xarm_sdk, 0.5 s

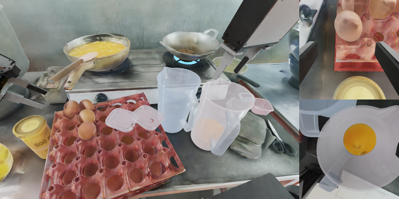R 375 -310 281, 17 14 -98, 23 -97 -10, 82. L 499 164 209, 4 -65 -76, -100 -5 0, 51. Base. Head -18 42. Camera 138 -25 462, 71 -23 -67, -30 -95 1
right.set_servo_cartesian([375.4, -309.8, 281.4, -174.3, -11.3, 12.0])
right.set_gripper_position(845)
left.set_servo_cartesian([499.2, 163.9, 208.8, -179.7, -40.5, -87.2])
left.set_gripper_position(532)
base.move(0.0, 0.0, 0.0)
head.move(-18.0, 42.0)

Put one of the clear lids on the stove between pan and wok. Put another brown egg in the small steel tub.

right.set_servo_cartesian([363.9, -174.2, 277.5, -178.2, -14.3, 29.0])
right.set_gripper_position(850)
left.set_servo_cartesian([500.7, 158.6, 203.6, -179.7, -40.7, -87.0])
left.set_gripper_position(524)
head.move(-17.8, 41.9)
